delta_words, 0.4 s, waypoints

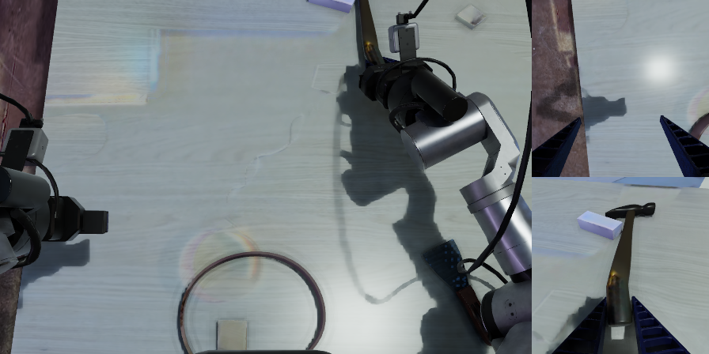R 252 824 514, -18 57 80, 98 0 22, 32. L -248 724 179, 0 96 27, 100 0 0, 103. Camera 902, 5 94 33, 100 -6 0

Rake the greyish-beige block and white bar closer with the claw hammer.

R right 23 down 1 near 53 ccw 17 close 32 L right 0 tipaway 0 open 1
